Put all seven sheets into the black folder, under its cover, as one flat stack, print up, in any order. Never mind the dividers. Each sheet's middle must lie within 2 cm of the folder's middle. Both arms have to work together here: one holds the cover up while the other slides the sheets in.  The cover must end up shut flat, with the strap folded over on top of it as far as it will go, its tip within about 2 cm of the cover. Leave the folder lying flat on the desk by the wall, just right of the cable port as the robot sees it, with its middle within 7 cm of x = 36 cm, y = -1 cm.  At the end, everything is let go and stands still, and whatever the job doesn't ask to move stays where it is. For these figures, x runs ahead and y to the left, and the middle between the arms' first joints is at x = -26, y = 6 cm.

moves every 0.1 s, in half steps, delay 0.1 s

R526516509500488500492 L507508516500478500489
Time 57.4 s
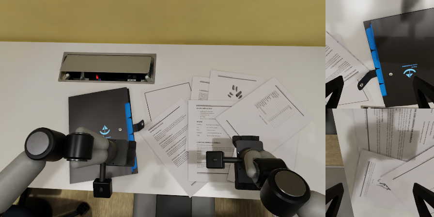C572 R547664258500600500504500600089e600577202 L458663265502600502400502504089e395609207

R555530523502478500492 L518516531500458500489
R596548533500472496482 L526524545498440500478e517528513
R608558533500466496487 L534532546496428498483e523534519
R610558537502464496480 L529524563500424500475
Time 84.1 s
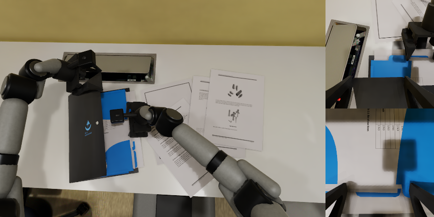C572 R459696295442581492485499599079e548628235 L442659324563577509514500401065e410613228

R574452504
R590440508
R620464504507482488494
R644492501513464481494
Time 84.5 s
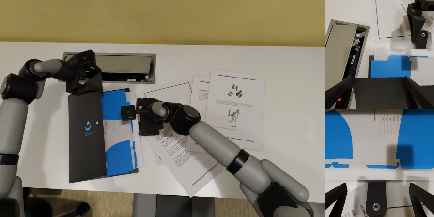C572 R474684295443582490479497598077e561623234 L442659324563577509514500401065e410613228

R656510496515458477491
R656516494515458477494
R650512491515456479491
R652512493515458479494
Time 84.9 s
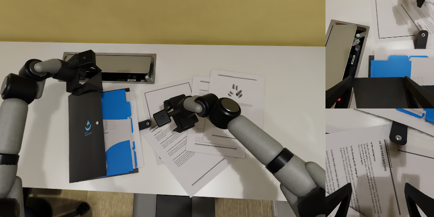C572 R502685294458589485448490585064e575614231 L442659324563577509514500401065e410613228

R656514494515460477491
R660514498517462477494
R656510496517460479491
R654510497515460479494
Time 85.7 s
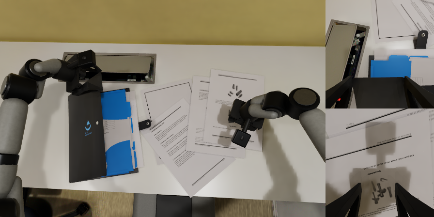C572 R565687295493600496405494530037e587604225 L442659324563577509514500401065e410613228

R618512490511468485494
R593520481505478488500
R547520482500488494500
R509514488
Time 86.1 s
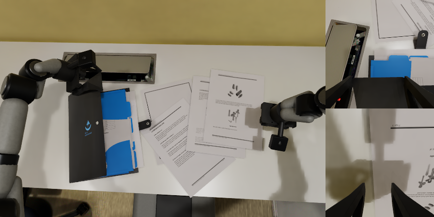C572 R582688293500600500401500517033e589605223 L442659324563577509514500401065e410613228

R496506496
R500506496
R502506496
R502504496
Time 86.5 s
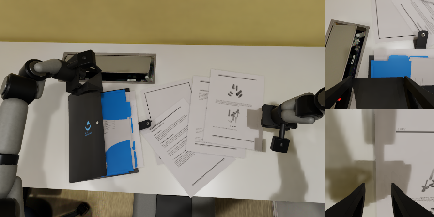C572 R581689293500600500401500517033e589606223 L442659324563577509514500401065e410613228

R502504496
R502504496
R500504496
R500504498
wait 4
R498524492
R495550484
R493558486
R494550496
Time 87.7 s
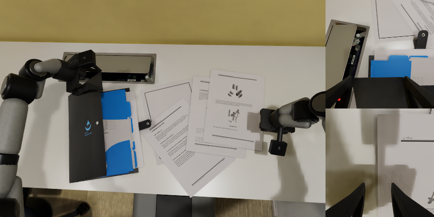C572 R581697289501600499401501516033e589609222 L442659324563577509514500401065e410613228

R492522508
R498504506
R500498504502502500468
R502498504502502500468
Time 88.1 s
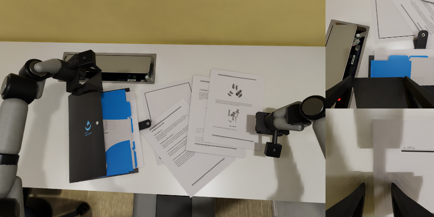C572 R580700291500600500401500516018e587612222 L442659324563577509514500401065e410613228

R500500502500502500483
R502500500500502500493
R500498502502500500493
R500498502502500500493
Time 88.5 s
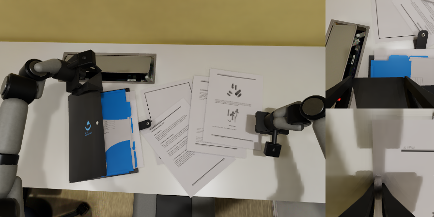C572 R580700291500600500401500517008e588611222 L442659324563577509514500401065e410613228

R500482500
R498464502
R490456498500494498493
R480452499502492498493e516456495
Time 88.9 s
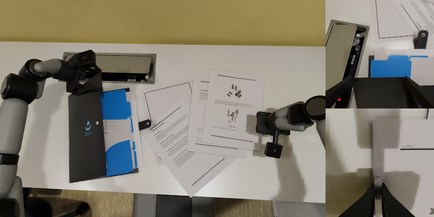C572 R580696290499600499401499516008e589609221 L442659324563577509514500401065e410613228

R482470501502494500493e510468498
R500484504
R506494504
R504494506
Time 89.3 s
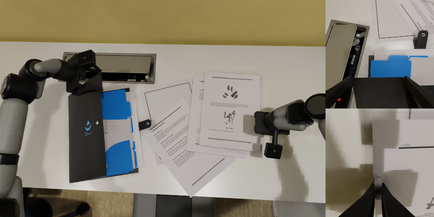C572 R577693289499600499401499514008e591605221 L442659324563577509514500401065e410613228

R502494506
R502494504
R502496504
R502496504
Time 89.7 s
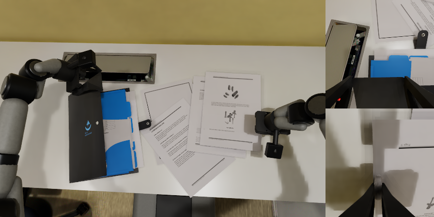C572 R577692289499600499401499514008e591605221 L442659324563577509514500401065e410613228

hold
hold
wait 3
R474502491
R449506482500498500493
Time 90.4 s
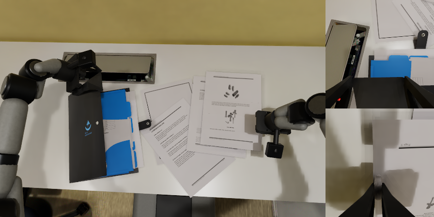C572 R575692289500600500401500514008e591605220 L442659324563577509514500401065e410613228

R433510475498496500493
R437510475498496500493
R465514484
R494518494
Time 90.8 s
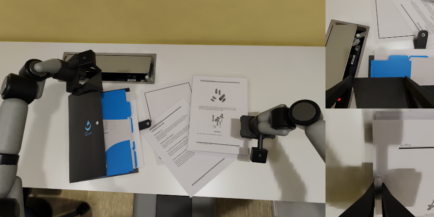C572 R564693286500600500401500510008e592604219 L442659324563577509514500401065e410613228

R500518496
R500518494
R498512496500502502525
R500508498500502502525
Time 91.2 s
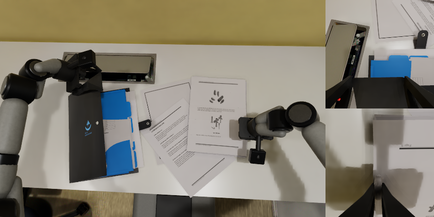C572 R565695285501600500401501510013e591605219 L442659324563577509514500401065e410613228

R500506498498502502519
R498506498
R500506496
R500504496
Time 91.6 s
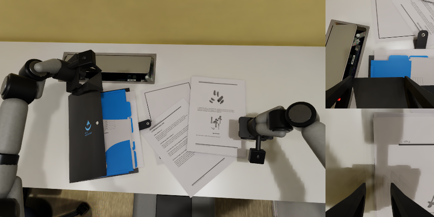C572 R565695285500600500401500511031e591606219 L442659324563577509514500401065e410613228

R498504496
R500518498
R500532500
R498526496
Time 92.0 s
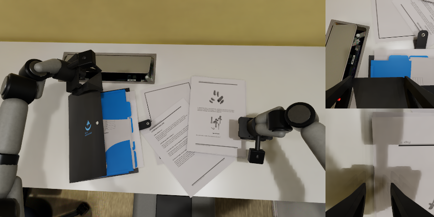C572 R565698286500600501401500512031e591607219 L442659324563577509514500401065e410613228

R496510494
R498500500500500500469
R498498500500500500469
R500500500500498500484
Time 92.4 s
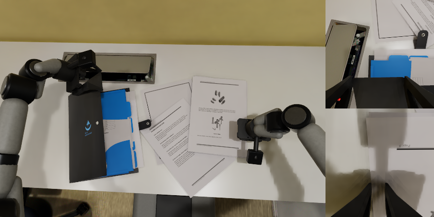C572 R565699285500600500401500512008e590608219 L442659324563577509514500401065e410613228

R500500500500498500493
R498500500500500500493
R500500500500500500493
R500480500
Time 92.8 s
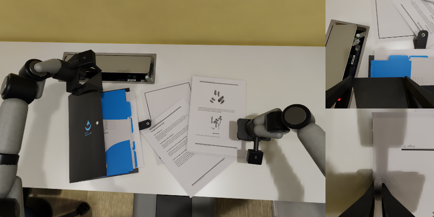C572 R565699285500600500401500511008e590608219 L442659324563577509514500401065e410613228

R500460500
R494456500502478498493
R488464501504458498493
R476480497502446500493
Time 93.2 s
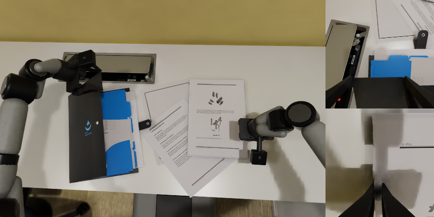C572 R564693284501600500400501492008e590607220 L442659324563577509514500401065e410613228

R468490498500440502493
R464498494500438502493
R463504488498438502493e487494513
R467504488498450502493e489458521
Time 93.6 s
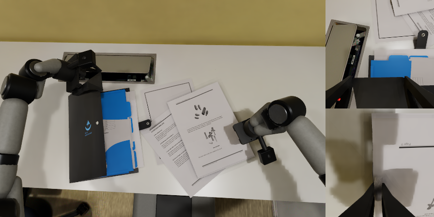C572 R557694281499600498414498450008e588608222 L442659324563577509514500401065e410613228

R482488503502462500493
R503478524506482498493
R505486516
hold
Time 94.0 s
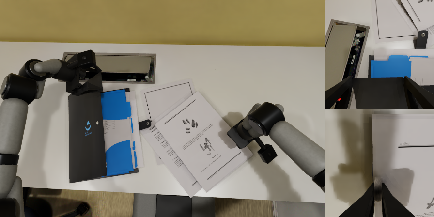C572 R556691283500600500420500440008e587604224 L442659324563577509514500401065e410613228

R498504498
hold
hold
hold
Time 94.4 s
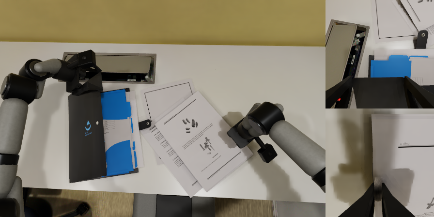C572 R556692283501600500420500440008e586605224 L442659324563577509514500401065e410613228

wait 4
R474502491
R447506481
R427508474
R425508474e487494515
R457512484e489476517
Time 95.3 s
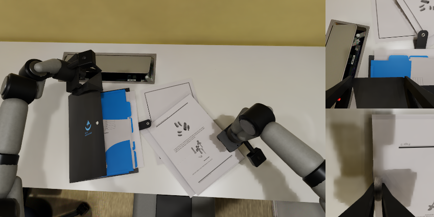C572 R542695276499600498421498439008e585607225 L442659324563577509514500401065e410613228

R492508506
R511500519506502498493
R504500506
R500500502502500502525e498486504
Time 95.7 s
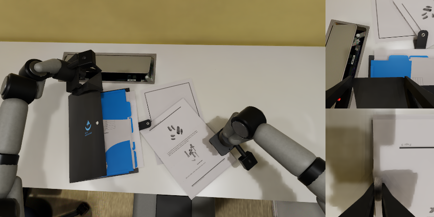C572 R542696278500600499421500439008e584605226 L442659324563577509514500401065e410613228

R500498504502500502525e498486504
R504494504500500500519
R502494504
R502494504
